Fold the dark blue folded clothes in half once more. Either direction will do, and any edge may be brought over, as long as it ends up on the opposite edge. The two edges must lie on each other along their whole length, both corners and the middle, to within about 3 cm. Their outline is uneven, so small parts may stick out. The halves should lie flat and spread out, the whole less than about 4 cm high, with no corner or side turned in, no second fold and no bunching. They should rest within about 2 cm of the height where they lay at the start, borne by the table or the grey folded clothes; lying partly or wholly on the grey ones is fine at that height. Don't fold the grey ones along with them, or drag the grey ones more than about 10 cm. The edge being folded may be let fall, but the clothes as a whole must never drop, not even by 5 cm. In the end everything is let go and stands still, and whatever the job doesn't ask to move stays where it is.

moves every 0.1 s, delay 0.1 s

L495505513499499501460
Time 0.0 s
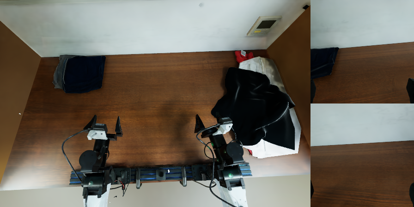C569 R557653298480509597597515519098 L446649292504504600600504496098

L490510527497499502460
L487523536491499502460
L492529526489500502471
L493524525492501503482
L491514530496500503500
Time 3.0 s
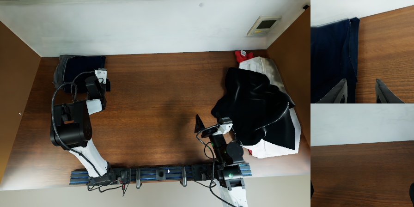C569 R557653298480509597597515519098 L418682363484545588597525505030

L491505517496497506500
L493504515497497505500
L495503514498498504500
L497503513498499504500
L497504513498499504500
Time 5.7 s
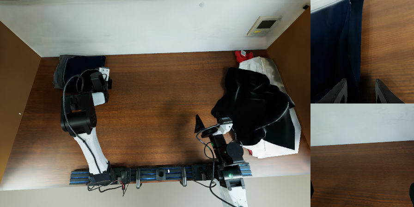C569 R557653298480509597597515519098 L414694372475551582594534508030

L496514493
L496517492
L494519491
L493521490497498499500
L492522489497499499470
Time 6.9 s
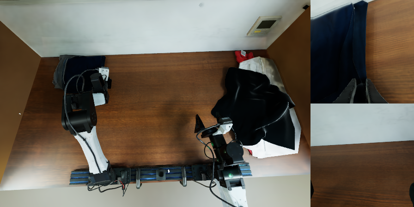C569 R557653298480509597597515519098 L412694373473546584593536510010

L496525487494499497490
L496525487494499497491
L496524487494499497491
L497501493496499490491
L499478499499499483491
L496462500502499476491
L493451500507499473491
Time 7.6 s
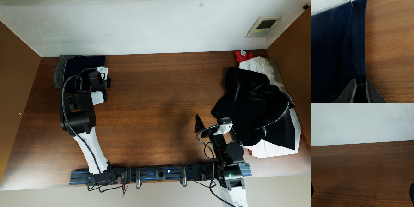C569 R557653298480509597597515519098 L412694373478552582595529507010

L489443500510498471491
L484436502511497470491
L477430504511496470491
L471427504512495470491
L464428503512494472491
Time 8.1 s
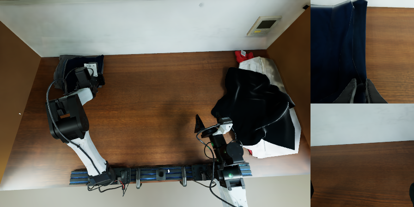C569 R557653298480509597597515519098 L410686371499558581599492507010

L468436504512494482491
L464434504512493483491
L461436502511494481491
L453435501512494478491
L447441499512493477491
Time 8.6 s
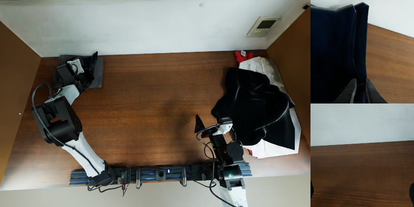C569 R557653298480509597597515519098 L402675372515553584591460509010

L446453496509493476491
L451470495506495473491
L457482495505497472491
L457489494505497472491
L462491495505499471491
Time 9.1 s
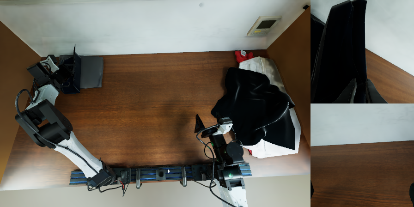C569 R557653298480509597597515519098 L380664370520540589574434513010

L471492496506502470491
L474493497506503469491
L476495497507503469491
L477495497507504470491
L478495496507504470491
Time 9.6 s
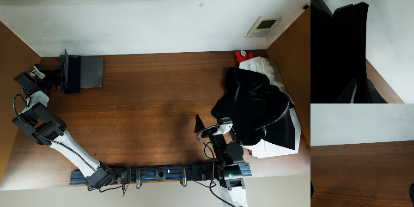C569 R557653298480509597597515519098 L363671368527527592544411513010

L477493496507504471491
L485485497505503479491
L485486496504502480491
L484490496504501482491
L481498495503501481491
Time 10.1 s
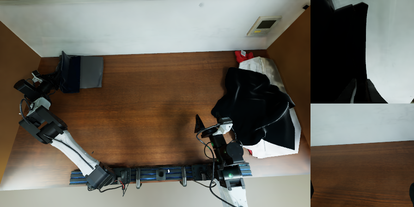C569 R557653298480509597597515519098 L356676368535511593517402505010

L485495495500500485491
L487493495500500487491
L487496495500499488491
L486501494500498489491
L487500494500498489491
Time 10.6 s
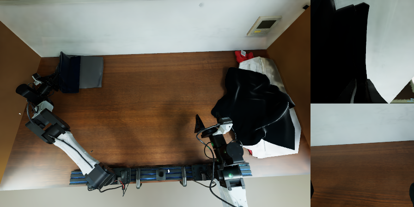C569 R557653298480509597597515519098 L353678367538502593502400501010

L487502494499499490491
L486504494499499490491
L487504494499499490491
L489505494499498491491
L490504495499498493491
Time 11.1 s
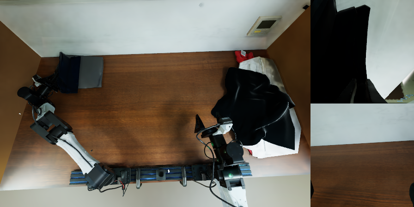C569 R557653298480509597597515519098 L350679367538497592493400500010

L491503495498498495491
L492503495499498496491
L492502495499498497491
L493503495499498497491
L493503495499498498491
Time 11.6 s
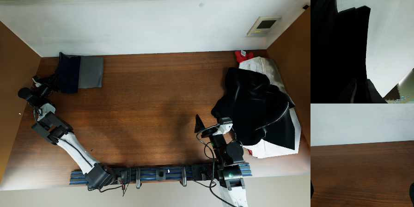C569 R557653298480509597597515519098 L350679367538496593490401500010

L493503495
L494503495
L494503495
L495503496
L496503496
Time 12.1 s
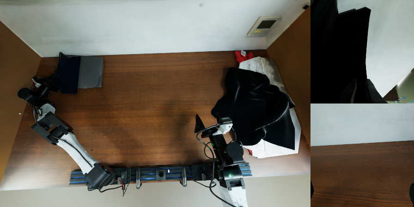C569 R557653298480509597597515519098 L349679367537496593489401501010

L497502497
L498502498
L498501498
L498500498
L499500499
hold
L495499494500500497491
L492498491500499495491
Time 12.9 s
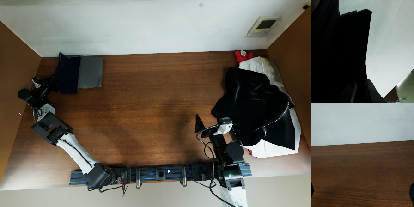C569 R557653298480509597597515519098 L349680366536496593488401501010

L490499489500499494491
L492499493500499495491
L495497496500499496491
L497495498500499496491
L496495497501499496491
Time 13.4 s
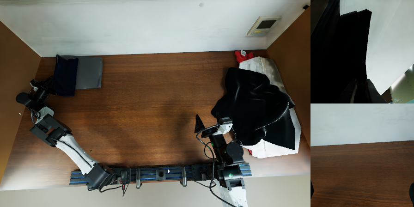C569 R557653298480509597597515519098 L345680362534494594482402501010

L494495496501499496491
L494495495501499496491
L496493498
L498493500
L499493502
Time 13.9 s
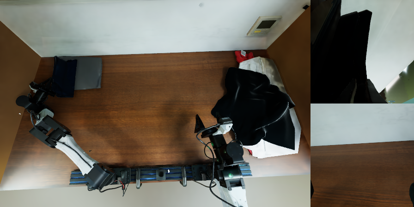C569 R557653298480509597597515519098 L343681360533493594477403501010

L500493503
L500492503
L501492503
L501492503
L501492503
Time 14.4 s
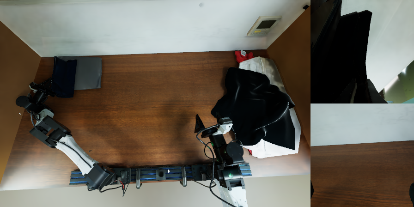C569 R557653298480509597597515519098 L343681360533493594476403501010

L501493502
L500493502
L500494502
L500494502
L500495502
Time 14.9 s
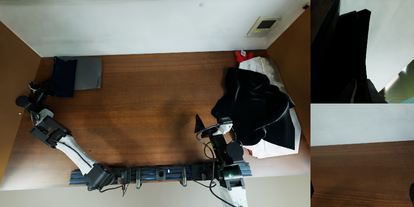C569 R557653298480509597597515519098 L343680360533492594477403500010

L500495502
L500495502
L500495502
L500496502
L500496502
L500496502
L500496502
L500496502
L500496502
L500497502
L500497502
L500497502
L500498501
hold
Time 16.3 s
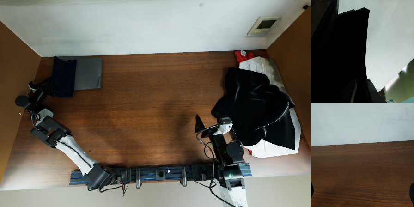C569 R557653298480509597597515519098 L343680360533492594477403500010

hold
hold
hold
hold
hold
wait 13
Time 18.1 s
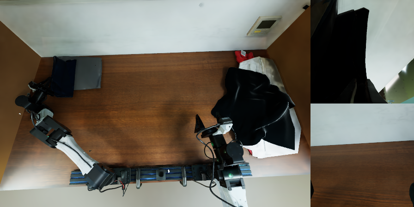C569 R557653298480510597597515519098 L343679360533492594477403499010

hold
hold
hold
hold
L501499500499500500525
L501499500500500500525
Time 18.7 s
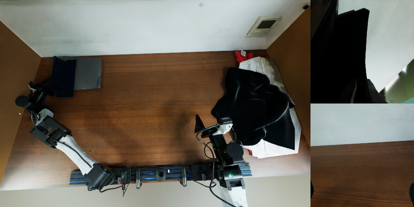C569 R557653298480510597597515519098 L343680360532492594477403499013

L502499500500501500517
L504501499499503500500
L504501499499503500500
L505501499499503500500
L497499492499501503500
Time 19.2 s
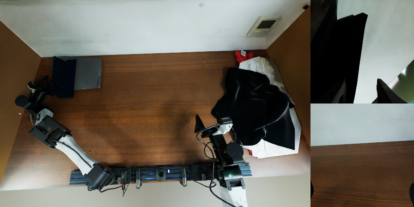C569 R557653298480510597597515519098 L342679360529491595477403498033

L488498486499499506500
L481494475498496511500
L475491463499494516500
L476488463500494518500
L483481458500493522532
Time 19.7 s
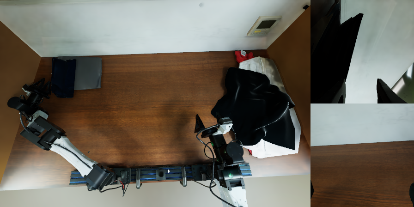C569 R557653298480510597597515519098 L337678354526497597484401501033

L490477452499491524532
L499465448498490527540
L505457449497489529534
L506472468499492524520
L502490486500496517505
